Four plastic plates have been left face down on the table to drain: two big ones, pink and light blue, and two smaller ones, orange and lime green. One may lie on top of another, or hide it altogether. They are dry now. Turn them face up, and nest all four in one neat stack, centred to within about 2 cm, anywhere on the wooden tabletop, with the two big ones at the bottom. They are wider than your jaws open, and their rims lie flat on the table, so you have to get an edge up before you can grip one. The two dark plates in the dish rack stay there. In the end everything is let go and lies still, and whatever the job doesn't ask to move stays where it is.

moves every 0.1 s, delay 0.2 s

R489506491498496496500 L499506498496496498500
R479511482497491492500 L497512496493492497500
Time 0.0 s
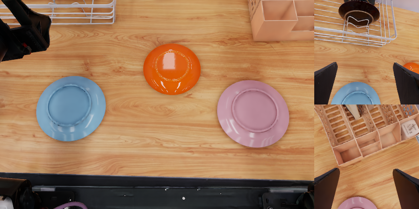C570 R582612351531555577593500462085 L434612332506527596597475501084

R474514476496489490500 L496516494491489496500
R471508472498487488500 L496518494489487495500
R475501473500488487500 L494518493489485495500
R478502474500489486500 L493516494489485495500
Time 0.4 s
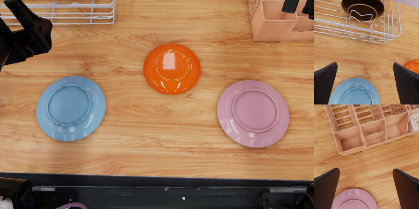C570 R575619346527559576596493472085 L434615331501533595596473508084

R478505474500489485494 L493513494490484495500
R478508474499489485494 L493510494490483494500
R480508475499490486495 L494507495491484494500
R479507474499490486500 L493507495491483494500
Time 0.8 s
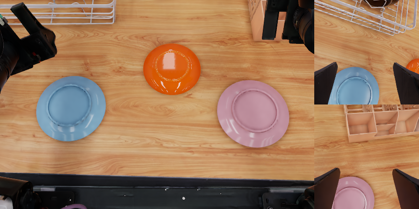C570 R565622338521559578598482487082 L433623329492545589593472523084

R480507473499490485500 L493508495491483494500
R481508473499491485500 L494508495492484495500
R481509473499491485495 L494509494491484495500
R482509473499491485495 L494509494491483495500
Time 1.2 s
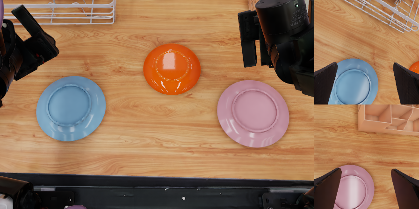C570 R555627330515559579596471503079 L431629327483555581587470539084

R483509475499492485500 L494507494491484495500
R482512474498491485500 L494508494491484495500
R481515474497492484500 L494509493491484495500
R482516475497492485500 L494509494491484496500
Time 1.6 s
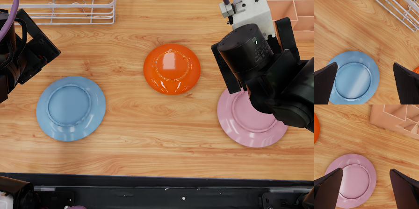C570 R546630321510560580590460519075 L430634325476565572580471553084

R481516474498492485495 L494510493491484496500
R480514474499492486495 L493510493490483496500
R481511476500492487500 L493509493491484497500
R479511476500492487500 L492510493490483497500
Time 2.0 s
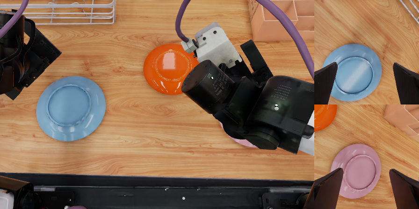C570 R537636312507563578580450533072 L429639323471574561571474566084

R478508478500492487500 L492511493490483497500
R477505480501492488500 L492510493490484497500
R473503480501491489500 L491510493490483497500
R472503479501490490500 L491511492490483496500
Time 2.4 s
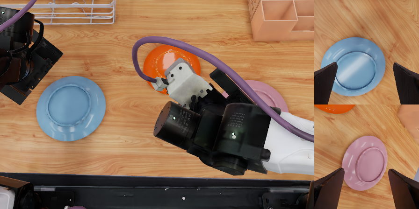C570 R529643303506566575567441546071 L429645321468581548561479577084

R473502480501490490500 L493510492490484496500
R472504479500490489494 L494512491489484496500
R471505478500489489494 L495512491488484495500
R472505478499490489495 L496511491489485495500
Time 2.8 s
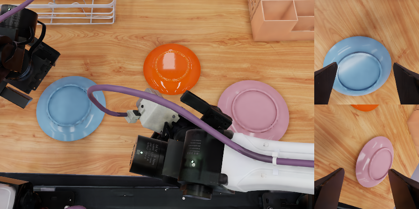C570 R520647295504568574553436556070 L427650319464587535548485586084

R471507476498489489500 L496512490489484494500
R471508475497488488500 L497513489488484494500
R472508476497488488500 L497512490488485494500
R472510474497487487495 L498507493491489496500
